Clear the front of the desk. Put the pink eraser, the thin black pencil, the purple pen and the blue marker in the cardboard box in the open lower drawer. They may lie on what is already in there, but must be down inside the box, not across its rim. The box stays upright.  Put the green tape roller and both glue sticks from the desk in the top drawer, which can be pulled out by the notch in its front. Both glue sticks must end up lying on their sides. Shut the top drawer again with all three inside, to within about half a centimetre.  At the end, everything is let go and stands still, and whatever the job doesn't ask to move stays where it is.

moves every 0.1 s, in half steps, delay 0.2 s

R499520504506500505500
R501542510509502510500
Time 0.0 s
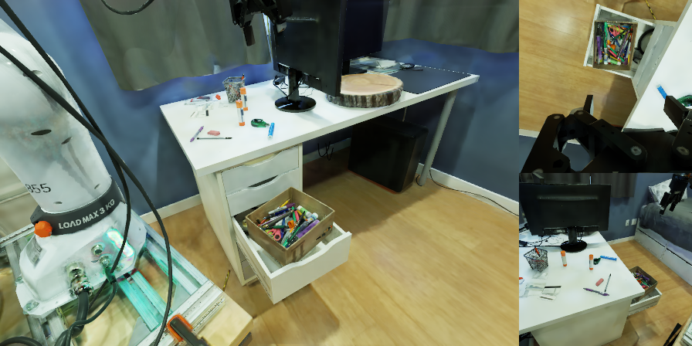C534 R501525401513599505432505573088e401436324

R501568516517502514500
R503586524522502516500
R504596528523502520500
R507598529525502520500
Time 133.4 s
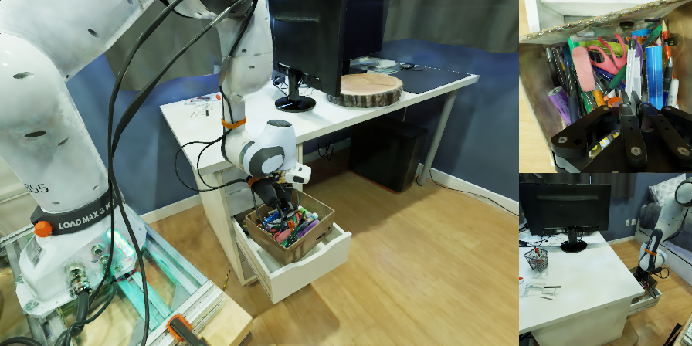C534 R507660406499600498454501589008e475493385

R506508505504498499516
R506504505504498499516
R506500505504498501515
R504498505504498501506
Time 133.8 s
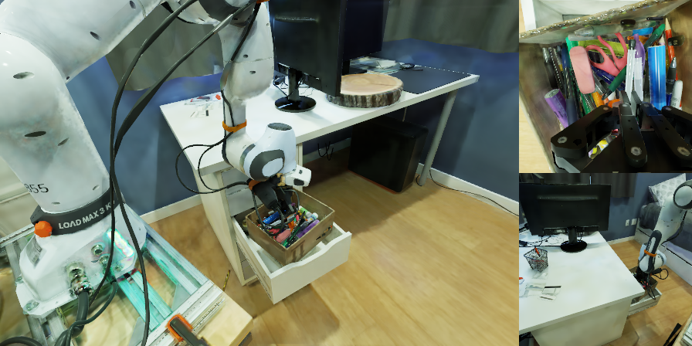C534 R507663406499600498454502589013e475495386

R503498503
hold
hold
hold
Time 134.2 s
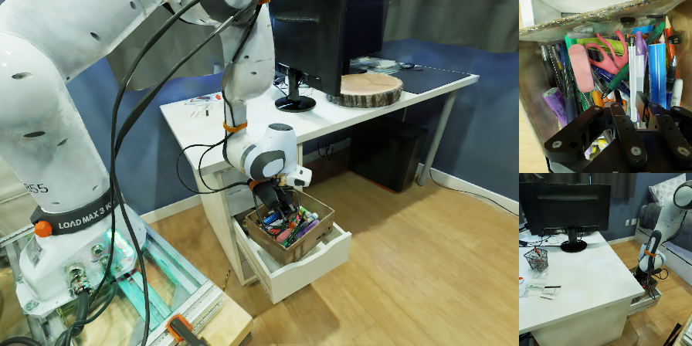C534 R507663407499600499453501589024e476495385

hold
hold
hold
R498480501
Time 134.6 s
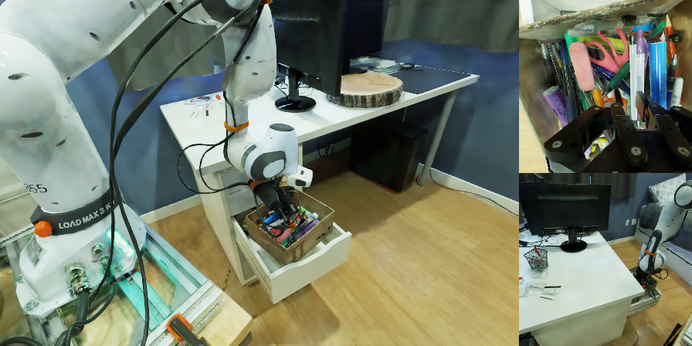C534 R508663407499600500453500588024e477495384

R499460498
R499420496
R496380493
R492346481498500501517
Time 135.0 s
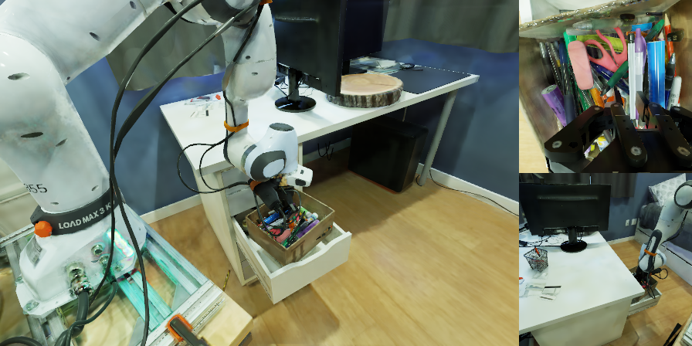C534 R508662408500600501453499588024e476494384

R486326469497500503517
R481362464495500504535
R477362453495500506525
R475362445495500506517
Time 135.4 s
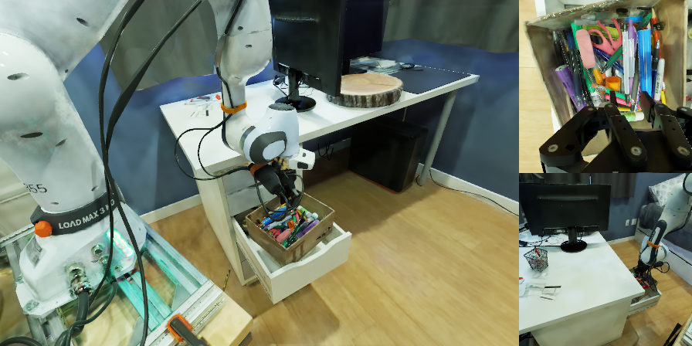C534 R511646409502600502453499588040e473481381

R476354441495500506527
R476346442495500506519
R474362449495500506526
R473384458495500506517
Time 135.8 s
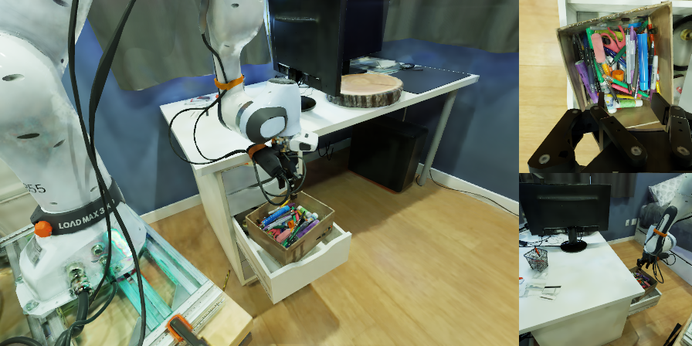C534 R511629404502600502453499588067e467466373

R469422468495500506508
R470454476
R471476482
R476486484
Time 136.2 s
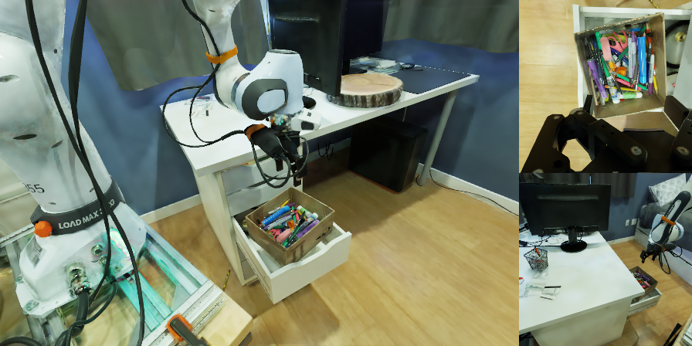C534 R511614400501600502453499588089e459455366

R479488486
R484488490
R492486494
R497490497
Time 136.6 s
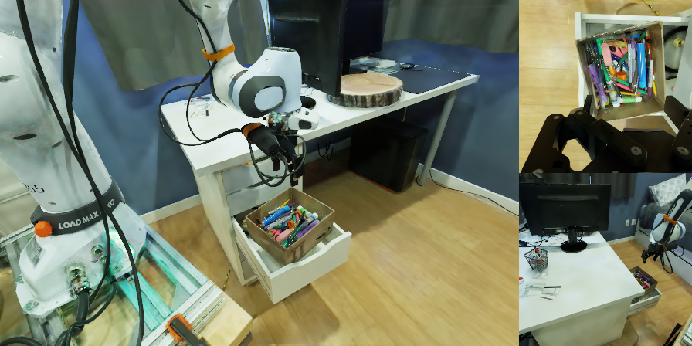C534 R509613398500600500453499588089e457453365

R499494498
hold
hold
R502504499
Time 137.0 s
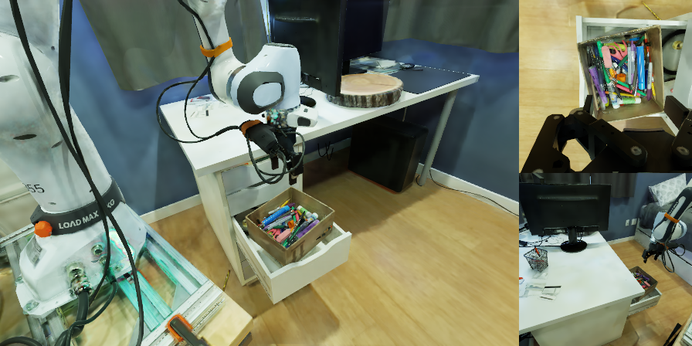C534 R508611398499600500452500588089e456452364

R502504501
R502504501
R502504501
R502504501
R502504501
R502504501
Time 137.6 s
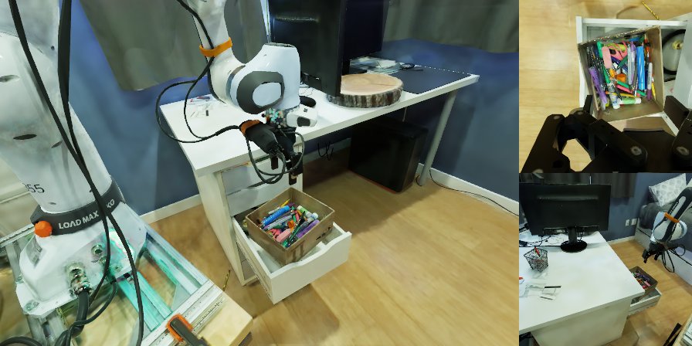C534 R508611398499600500453500588089e456451364

R502504501
R502504501
R502504501
R502504501
R502504501
R502504501
R502504501
R503502503
R505502503
R505500503
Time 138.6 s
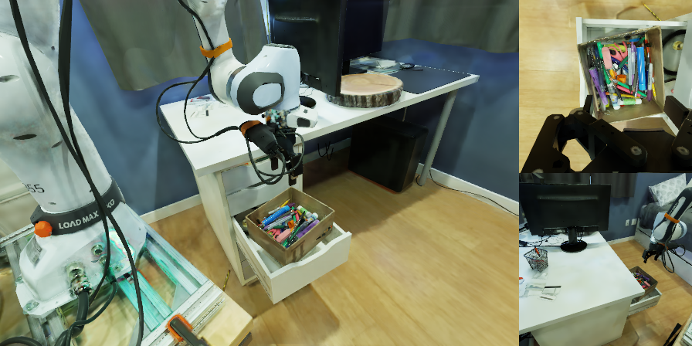C534 R508612398499600500453500588089e456452364

done
